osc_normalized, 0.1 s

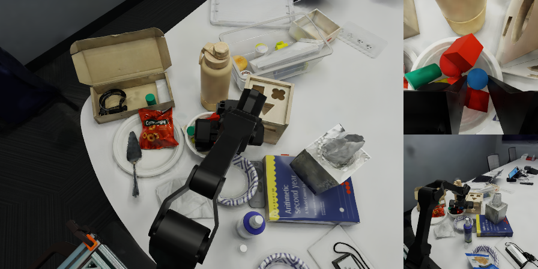R 452 177 67, 27 38 -89, 64 -76 -13, 27. Camera 156 3 761, 32 29 -90, 66 -75 0

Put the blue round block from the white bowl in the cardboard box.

[-0.001, -0.010, 0.023, 0.000, 0.000, 0.000, 0.49]
